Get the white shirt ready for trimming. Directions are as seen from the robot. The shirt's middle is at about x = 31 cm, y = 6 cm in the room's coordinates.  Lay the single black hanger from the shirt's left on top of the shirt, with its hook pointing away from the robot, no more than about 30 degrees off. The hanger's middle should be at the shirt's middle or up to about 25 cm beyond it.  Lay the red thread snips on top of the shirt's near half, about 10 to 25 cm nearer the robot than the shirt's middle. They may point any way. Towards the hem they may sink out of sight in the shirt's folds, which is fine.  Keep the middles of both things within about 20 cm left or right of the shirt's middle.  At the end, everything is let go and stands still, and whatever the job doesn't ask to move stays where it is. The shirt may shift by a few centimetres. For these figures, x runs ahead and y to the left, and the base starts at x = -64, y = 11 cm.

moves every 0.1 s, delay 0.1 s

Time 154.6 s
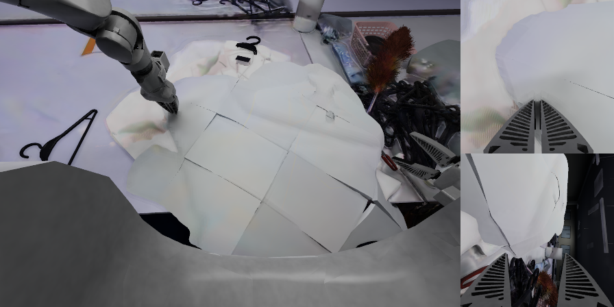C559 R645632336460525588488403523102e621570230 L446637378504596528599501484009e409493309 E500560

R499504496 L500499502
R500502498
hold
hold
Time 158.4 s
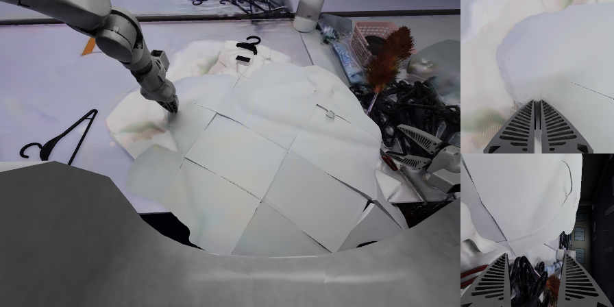C559 R645636346460538583484408535102e624567237 L446637379504596528599500484009e409493309 E500560

R502503503 L500503500
R500500500 L500503500
R500500500 L500502500
hold
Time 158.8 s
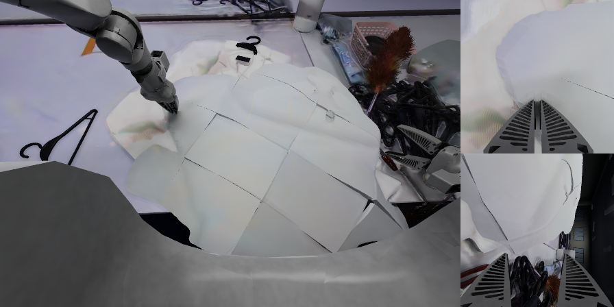C559 R645637346460537584484407534102e624568237 L446637379504596528599501484009e409493309 E500560

R500502498 L500501501
R500502498
R500502498 L500500501
R500502499
L500499500
hold
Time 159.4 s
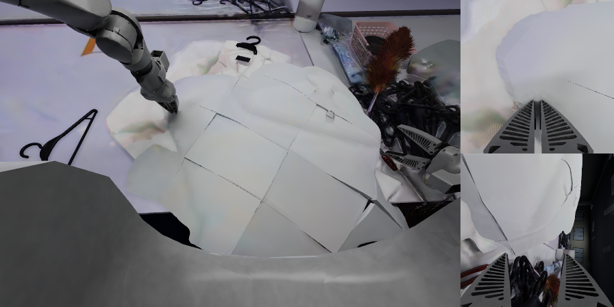C559 R645637346460537584484407533102e624568237 L446637379504596528599501484009e409493309 E500560

L500500500
L500502501
L500502501
L500502501
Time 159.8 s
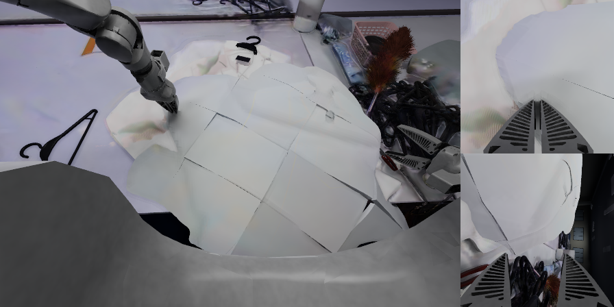C559 R645637346460537584484407533102e624568237 L446637379504596528599501484009e409493308 E500560

L500502501
L500502501
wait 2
L500500501
R501497501
R501494501 L500499501
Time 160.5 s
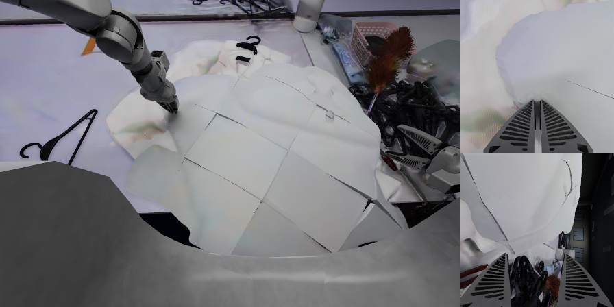C559 R645637346460537584484407534102e624567237 L446637379504596528599501484009e409493309 E500560

R504488507
R505482513
R510486524
R512491533
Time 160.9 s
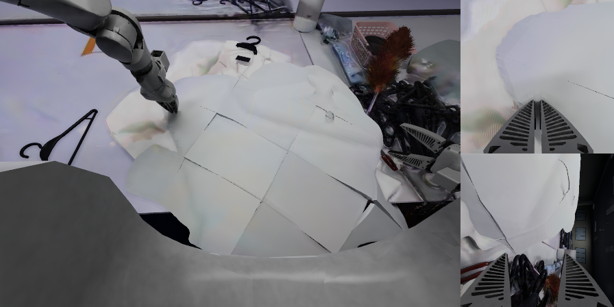C559 R647636346460540582484408537102e625566241 L446637379504596528599501484009e409493309 E500560

R513487539503501500500
R512480540505501500500 L500501500
R508482531505500500500 L500502500
R507480528505501500500 L500502501
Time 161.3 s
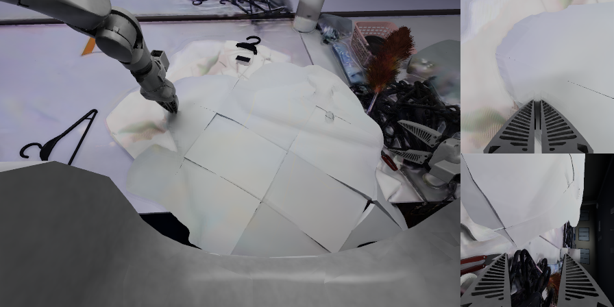C559 R650638352460541582484409538102e625567253 L446637379504596528599501484009e409493308 E500560

R504482522504501500500e501496514 L500502501
R501489513 L500503501
R501492509 L500503501
R501491509 L500502501
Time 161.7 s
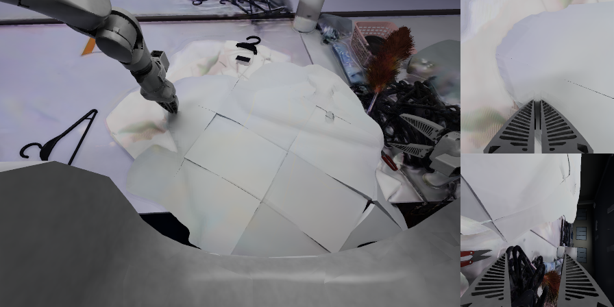C559 R651635356460539583484408536102e624567259 L446637379504596528599500484009e409493309 E500560

R501492509 L500502501
R501492509 L500501501
R501494507
R501497504 L500500501
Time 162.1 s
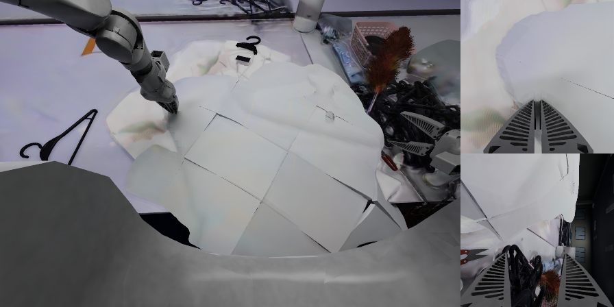C559 R651634358460538583484408535102e624566259 L446637379504596527599500484009e409493309 E500560

R500499503
hold
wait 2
R500502502
R500504502 L500501501
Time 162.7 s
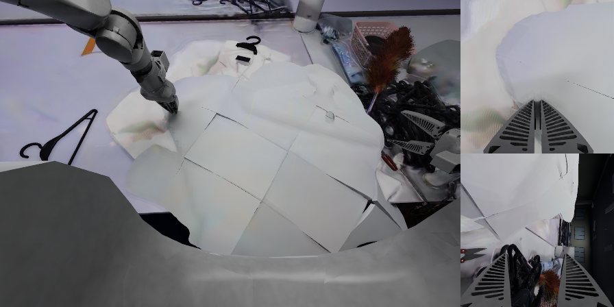C559 R651633358460538584484408535102e624566260 L446637379504596528599500484009e409493309 E500560

R500505502 L500502501
R500504503 L500502501
R500505503 L500502501
R500505502 L500502501
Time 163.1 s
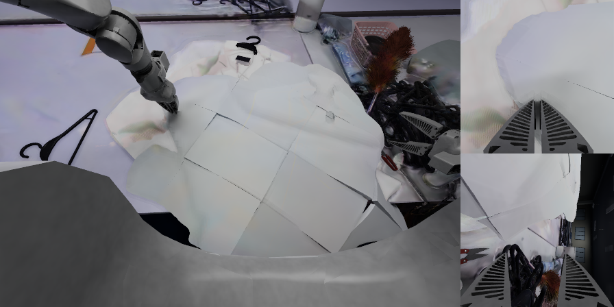C559 R651635358461539583484408535102e623567263 L446637379504596528599500484009e409493309 E500560

R500502503 L500502501
R500502503
R500505501 L500501501
R500508500 L500500501
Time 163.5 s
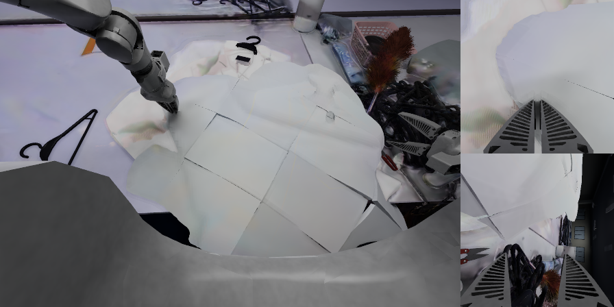C559 R651637359461538584484408535102e622567266 L446637379504596528599500484009e409493309 E500560

R500506500
R499505501
R500506501e499503496
R499506500500501500500e499504496 L500500501
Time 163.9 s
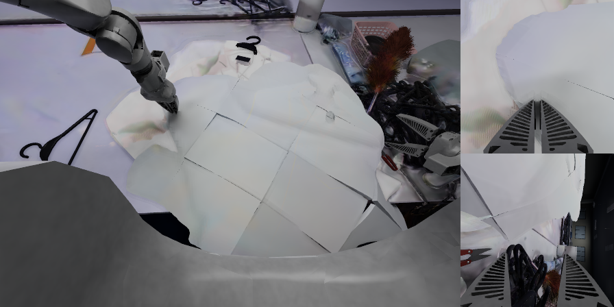C559 R651639359461539584484408535102e622568266 L446637379504596528599500484009e409493309 E500560

R503500501
R501501500
R500506496
R500507494
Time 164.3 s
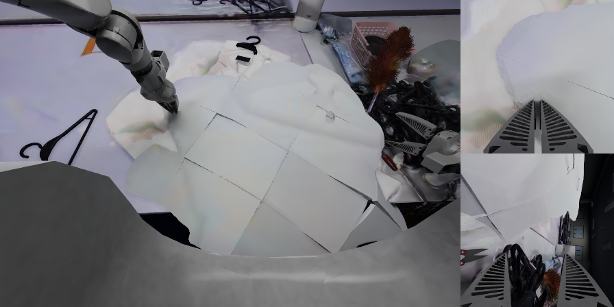C559 R651638360462537585484407534102e622568265 L446637379504596528599500484009e409493309 E500560

R500506495
R500506494 L500501500
R500504496e499501503
R500503498e498501505 L500502500
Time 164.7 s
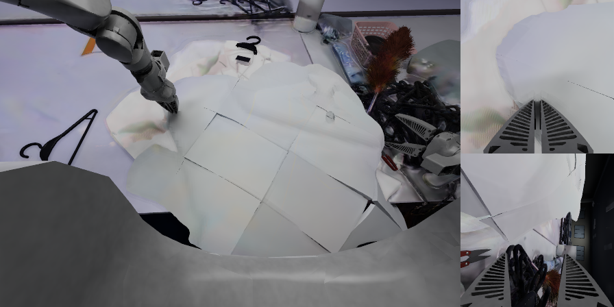C559 R651638360463538585483407534102e622568264 L446637379504596528599500484009e409493309 E500560

R496506497 L500502501
R498504498 L500502501
R500503499 L500502500
hold
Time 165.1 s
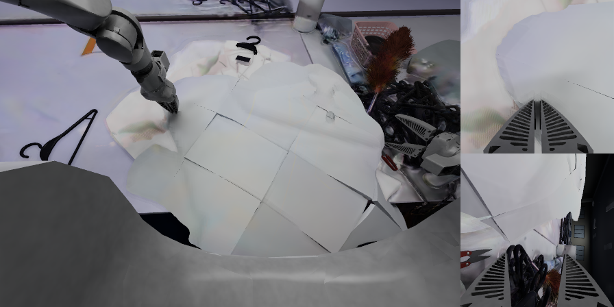C559 R651639359462538584484408534102e621569265 L446637379504596528599501484009e410493309 E500560

hold
R500498502
R500497503 L500501501
R500499502
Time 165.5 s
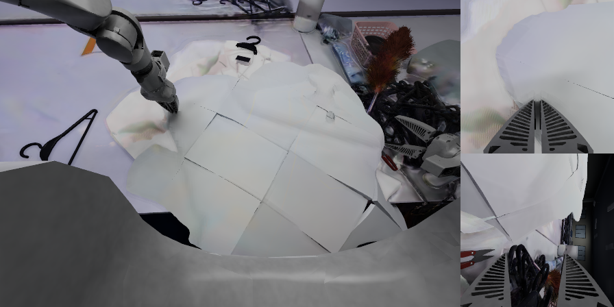C559 R651639359462538584484408535102e621569265 L446637379504596528599501484009e410493309 E500560

hold
hold
hold
L500501500
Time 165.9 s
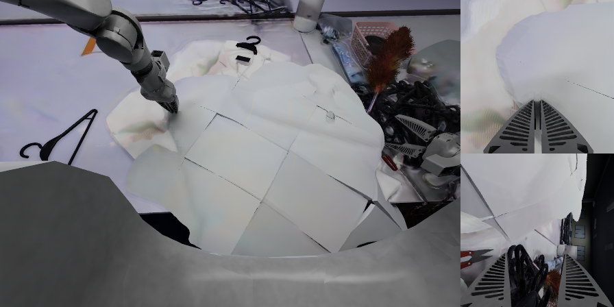C559 R651639359462538584484408535102e621569265 L446637379504596528599501484009e410493309 E500560

L500501500
R500502501501501500500 L500500501
R499504501501503500500
R498507499501504500500
R495514492499504500500e500510452
R492520485498503500500 L500501500
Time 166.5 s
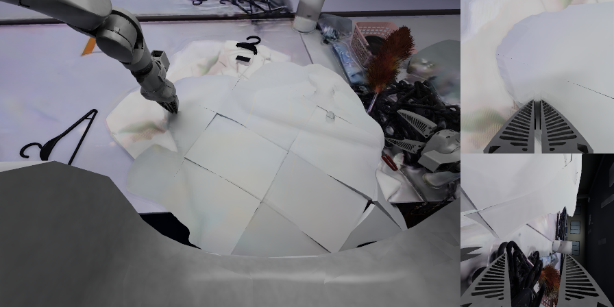C559 R651638362467534588486406532102e621571256 L446637379504596528599501484009e410493309 E500560

R493516488498503500500
R495511492
R494509492
R496504495 L500501501
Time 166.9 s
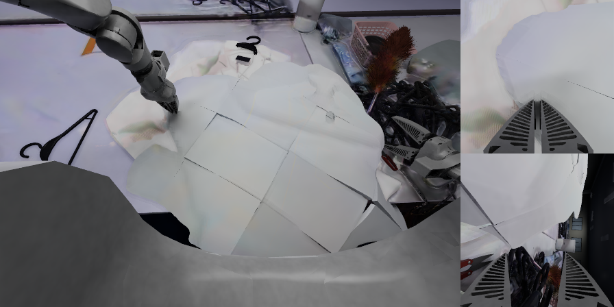C559 R649641359469535588487406533102e621573246 L446637379504596528599501484009e409493309 E500560

R495503495 L500502501
R495503495
R495503495
R495503495
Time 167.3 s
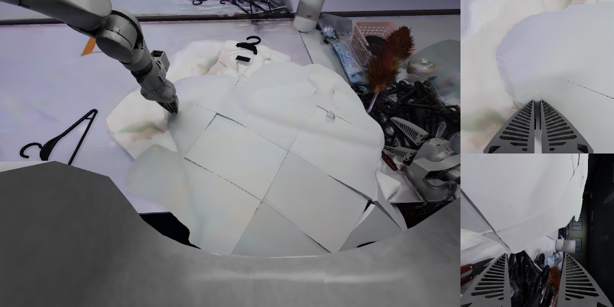C559 R647641358469535588487406533102e620573242 L446637379504596528599501484009e409493309 E500560

R495503495 L500501501
R495503495 L500501501
R496503495 L500500501
R495503495
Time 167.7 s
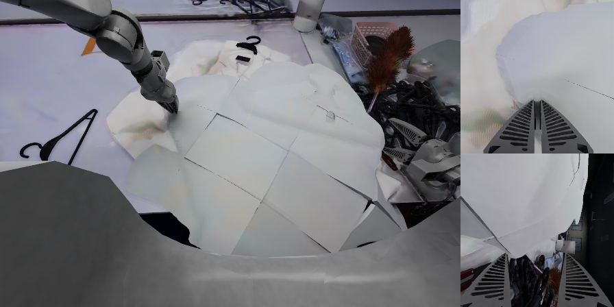C559 R645641357469535588487406533102e620573238 L446637379504596528599500484009e409493309 E500560

R494503495
R493503494
R493503494
R492503494
